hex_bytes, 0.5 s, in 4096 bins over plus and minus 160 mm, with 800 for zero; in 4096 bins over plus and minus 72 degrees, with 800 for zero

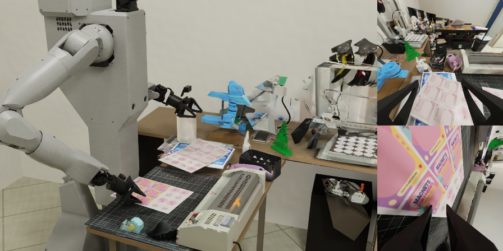R -195 910 1617, 75 61 25, 58 -79 18, 29. L 40 668 2002, 86 37 -34, -36 -1 -93, 89. Camera 933, 0 34 94, 100 0 0

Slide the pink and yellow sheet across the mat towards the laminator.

7CB7E97BC7FF7EE801AC1800800800800800800027
